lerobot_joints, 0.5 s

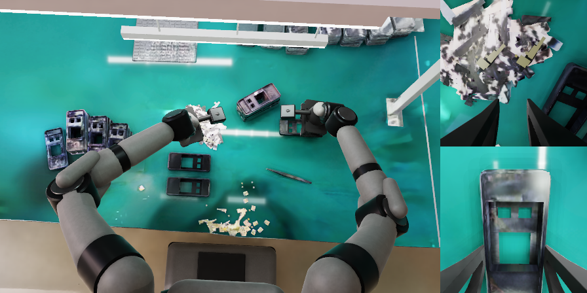R joints -38 33 -42 -66 -20 10 -67, 528 -220 20, 0 20 -98, 100 1 0, 54. L joints -49 34 -65 -92 16 58 -35, 466 120 61, 12 -12 -99, -92 -38 -7, 26. Camera 76 19 1169, 31 1 -95, 7 -100 1
{"right_j1.pos": -37.6, "right_j2.pos": 33.2, "right_j3.pos": -41.6, "right_j4.pos": -65.8, "right_j5.pos": -20.1, "right_j6.pos": 9.8, "right_j7.pos": -67.4, "right_grip.pos": 60, "left_j1.pos": -48.7, "left_j2.pos": 33.6, "left_j3.pos": -64.9, "left_j4.pos": -92.2, "left_j5.pos": 15.8, "left_j6.pos": 57.7, "left_j7.pos": -34.7, "left_grip.pos": 29}

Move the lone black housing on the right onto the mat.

{"right_j1.pos": -39.4, "right_j2.pos": 37.6, "right_j3.pos": -45.1, "right_j4.pos": -73.7, "right_j5.pos": -16.4, "right_j6.pos": 14.7, "right_j7.pos": -68.0, "right_grip.pos": 52, "left_j1.pos": -43.3, "left_j2.pos": 30.0, "left_j3.pos": -56.6, "left_j4.pos": -89.4, "left_j5.pos": 20.0, "left_j6.pos": 60.8, "left_j7.pos": -27.8, "left_grip.pos": 30}
